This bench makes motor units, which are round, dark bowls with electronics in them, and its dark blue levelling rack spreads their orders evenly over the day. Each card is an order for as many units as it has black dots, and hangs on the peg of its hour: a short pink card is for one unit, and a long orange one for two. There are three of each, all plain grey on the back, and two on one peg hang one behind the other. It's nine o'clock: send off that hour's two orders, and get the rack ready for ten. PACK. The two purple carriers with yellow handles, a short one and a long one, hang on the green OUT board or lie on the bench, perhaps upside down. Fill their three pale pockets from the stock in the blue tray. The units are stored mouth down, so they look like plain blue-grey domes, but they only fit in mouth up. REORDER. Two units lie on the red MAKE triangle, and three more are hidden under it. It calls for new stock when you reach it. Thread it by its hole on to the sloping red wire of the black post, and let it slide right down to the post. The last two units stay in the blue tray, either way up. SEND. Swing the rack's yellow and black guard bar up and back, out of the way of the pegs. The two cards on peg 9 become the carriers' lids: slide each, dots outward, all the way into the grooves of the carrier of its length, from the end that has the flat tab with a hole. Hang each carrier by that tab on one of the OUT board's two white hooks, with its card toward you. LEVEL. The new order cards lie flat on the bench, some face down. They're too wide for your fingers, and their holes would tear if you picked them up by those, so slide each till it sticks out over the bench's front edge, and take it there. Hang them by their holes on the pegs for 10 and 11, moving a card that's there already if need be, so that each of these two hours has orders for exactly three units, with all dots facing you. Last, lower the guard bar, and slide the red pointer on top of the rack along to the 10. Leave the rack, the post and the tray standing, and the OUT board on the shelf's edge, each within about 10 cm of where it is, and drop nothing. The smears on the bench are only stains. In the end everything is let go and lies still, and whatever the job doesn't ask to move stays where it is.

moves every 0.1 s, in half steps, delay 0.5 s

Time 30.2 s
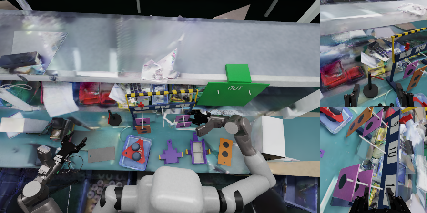C567 R549738331430563534477435572038e638727247 L408708297538525589592497462071e423725174

R512610431457506484500
R490600431457516484500
R478594432458524482500
R470578433463522485500
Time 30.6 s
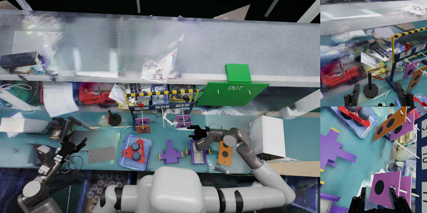C567 R551753311433570523471446579045e645716234 L408708297538525589592497462071e423725174

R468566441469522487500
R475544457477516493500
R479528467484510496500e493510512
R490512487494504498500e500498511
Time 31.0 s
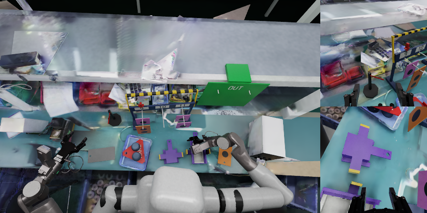C567 R554776297444583505474477594045e644719233 L408708297538525589592497462071e423725174

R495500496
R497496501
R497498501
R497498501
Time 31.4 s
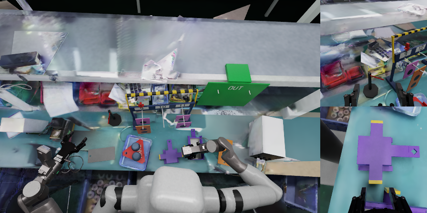C567 R549788286452587495487499599045e640728234 L408708297538525589592497462071e423725174

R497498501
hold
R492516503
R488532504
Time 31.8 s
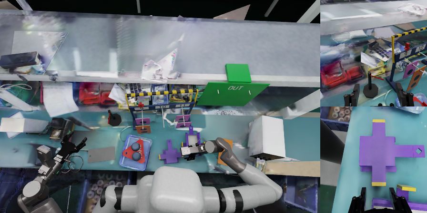C567 R549790285453588494488501599045e640728236 L408708297538525589592497462071e423725174

R487540501
R487538499
R490534498
R491530496e497504503
R495518496500502500460e502496505
R501506498500500500460
R502500501500500500468
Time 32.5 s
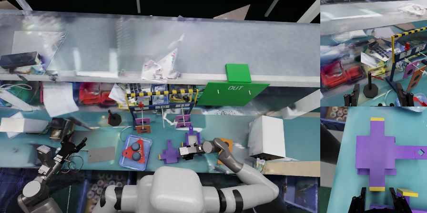C567 R547795286452588494487500599045e639731236 L408708297538525589592497462071e423725174

R500500500500500500469
R500500500500500500469
hold
R502476501
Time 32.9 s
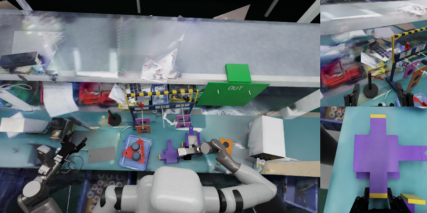C567 R545800286452587494488500599032e638732237 L408708297538525589592497462071e423725174

R502450501
R489424500494502515490
R478414495486502529490
R482422497477504538490
R484434497471508544490
R496440505467514543490 L522500509503506499500
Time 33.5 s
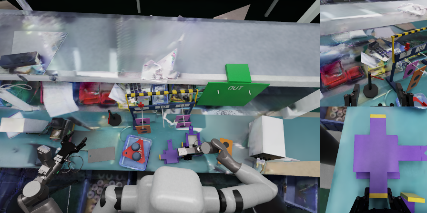C567 R545797285452587494488501599032e638731237 L408708297538525589592497462071e423725174

R503440508466516540490e510482487 L542502518507510499500e497500501
R504434512464524535490e513474486 L579502533512520498500e494510510
R501430513460530529490 L603508543514526497500
R487422510459532520490 L618506550517530496460
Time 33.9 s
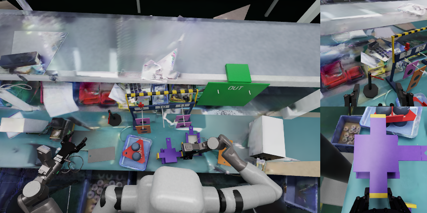C567 R540780284433572484488511599032e640727235 L408708297538525589592497462071e422725174

R477418508460534513490 L621506548518530494460
R462412503460528513490 L621504547519530495460
R455418503459524511490 L621506547519530497479
R453420513461520516490 L623506547517532496491
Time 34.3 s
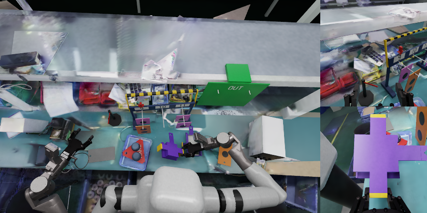C567 R539765285413544480496534594032e642724232 L418709302546520587588499453071e421726176

R454422517463516521490 L623506547517532496500
R459430526464512524490e465570520 L618506545517530496500
R460434529462508528490e465562527 L616506544517530496500
R465440537459506531490 L605508540514526497500
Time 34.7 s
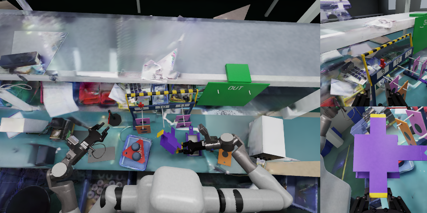C567 R534748288405530491512562577032e644721229 L441710312563507578578504437024e415730184

R468446541456502533490 L594508535512524498500
R471452542457500534490 L578506531509520499500
R474456541460500533490 L566506528509518499500
R482468532470500524490e487510527 L554506521509514499500e477462579
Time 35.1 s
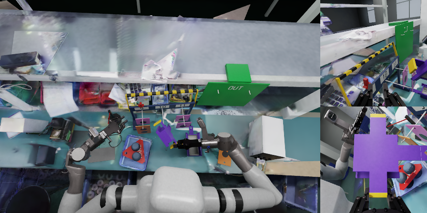C567 R525733292401513495509584554032e639731232 L465710321577496563563512423019e403730199

R488480523479500515490e495500522 L544504519506512500500e496496561
R495490511491500507490 L524500510504506502500
R497496503 L507496505
hold
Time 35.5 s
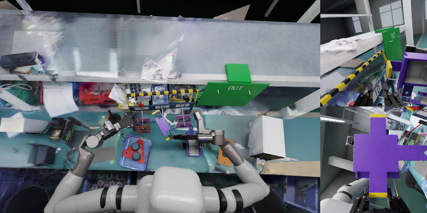C567 R519722300401488497488596525032e633739238 L483711328586489550551518416019e393723219

hold
hold
L514494508
L528490516499500497500
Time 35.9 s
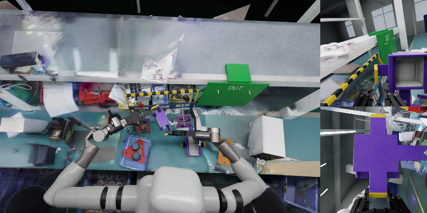C567 R517719304402479499479597512032e631741242 L490712331589488544546521414019e391721230

L532488518
L530490517
L527490513
L523492512
L515496506501500498481
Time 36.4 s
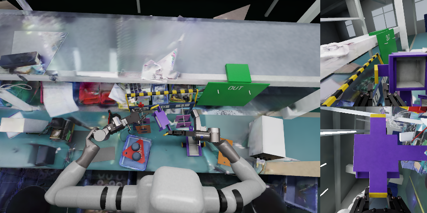C567 R517719304402478499478597512032e630741242 L492712332589488544546521414019e392723231

L506498502501500498481
L502500501500500500490
L500500500500500500493
L500500500500500500493
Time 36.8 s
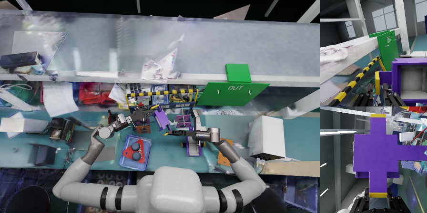C567 R517718304402478499478597512032e630741242 L497710335589487544546520414019e395729236

L500500500500500500493
R500500500500500500515
R502500501500500500515
R524506499500500500513
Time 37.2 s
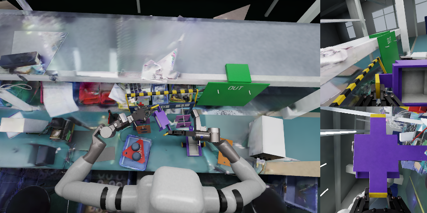C567 R517718304402478499478597512032e631741242 L498710336589487544546520414008e396731237

R546512500
R580526505499504497500e543452466 L480500496497502501493
R604530507502506496500e548438457 L462500493494504504493
R615538516505518493500 L474524478477512519493
R615538520509528493500 L499548461463522530493
R611540514508528492500 L520552452459522535493
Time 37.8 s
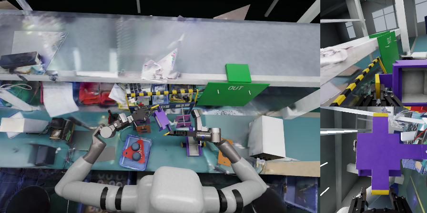C567 R519718303403477498477597513045e632739240 L498710336589487544546520414008e396730237

R606542512508526492500 L530546454460518533493
R606544510508526492500 L542540452462510528493
R610544512508528492500 L549536456466502525493
R605546509506526492500 L552542454468498525493
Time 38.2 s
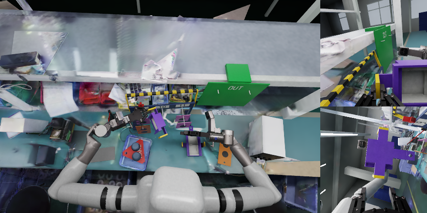C567 R540722305403478506479596519046e640728231 L495714332592499539538512408008e393723236

R603538513507528494500 L549546456468496525493e530544552
R578522511505522498500 L541560454470496531493e535542556
R553514507504514500500 L535570452473496534493
R524508504503506499500 L525574456477498534493
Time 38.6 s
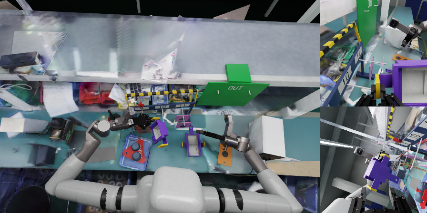C567 R562727309405479522487594532046e646712222 L501725323592530526530491405008e392720241

R510504502e492514492 L521570461483502530493
R502502501e492516492 L513576469487504531493
L508582471490504535493e508450560
L507582473492502536493
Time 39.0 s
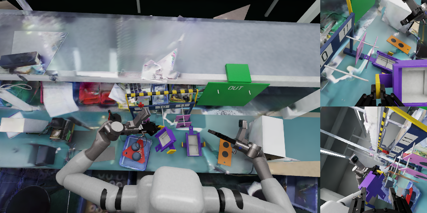C567 R579733311409481536496592538046e643716212 L508739315581555520539475411008e397726251

L511578474495504533493
L519578475498504532493
L520580478502504531493e549480568
L531586478506502533493e569478579
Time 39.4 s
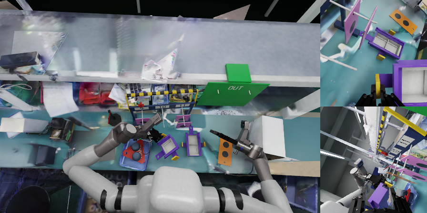C567 R581734311409481538497592539046e642718210 L512755307566574511544473415008e402726262

Re493514495 L535592480506500537493
Re492516492 L535586480507502531493
L530576485506500522493
L516560492502500512493e545494528
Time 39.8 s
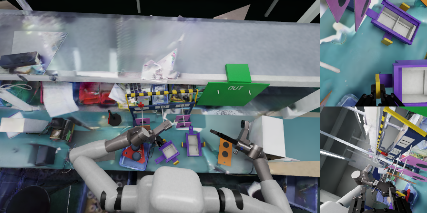C567 R581734311409481538497592539046e642718210 L514771302547588508549482415008e410723274

L506546492e519482517
L496534505
L497532501
L499520497
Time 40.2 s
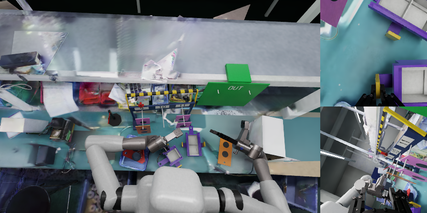C567 R581734311409481538497592538046e642720210 L521788299526596513552498415008e424722287

Re495510496 L500508496e502492505
Re495510496 Le504490506
hold
hold
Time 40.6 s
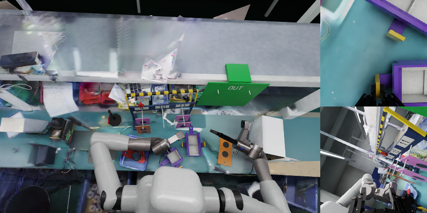C567 R581734311409481538497592539046e641720210 L522797299523596514552500415008e429722290

hold
L500500500500498500514
L500500500500500500510
L500474500502500501507
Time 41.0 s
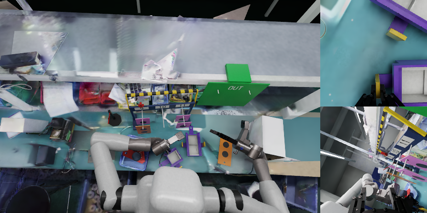C567 R581734311409481538497592539046e641721209 L522799298523596513552499415008e430722290

L497448501e499450517
L493442506503512493500e474448504
L485452511505524489500
L475474507505524489500
L478486506505522489500
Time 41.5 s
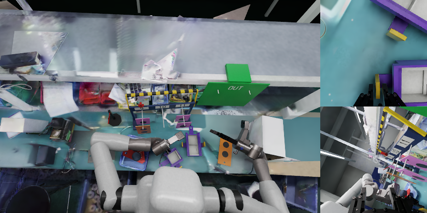C567 R581734311409481538497592539046e641721209 L522798298522597513552499415017e429721290

L477496499501520492500e457470478
L478496500501518492500e465456485
L475496507505518493500
L474498504504518495500
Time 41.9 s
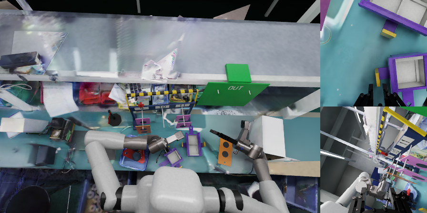C567 R581734311409481538497592539046e641721209 L520789299529595512542499409017e424713290

L471498501503522497516
L469498502503524497516e471452481
L451500503503528503540e474444480
L434502503504532510539
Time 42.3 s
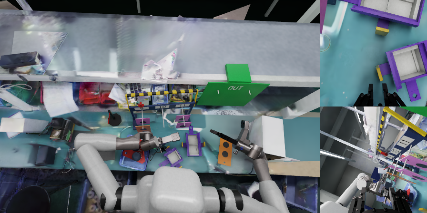C567 R581734311409481538497592539046e641721209 L517787299537592509527498404017e415709285

L418494500501530518527
L409486494497530523510
L408474498497534516500
L408470498497538512500
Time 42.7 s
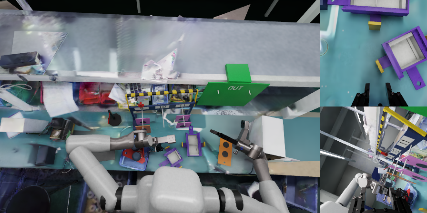C567 R581734311409481538497592539046e641721209 L512787299541591504509500400036e409701281

L405474504501544507500e461476443
L408478507505550504500e458496439
L416494508506546502500
L424508511507546503500
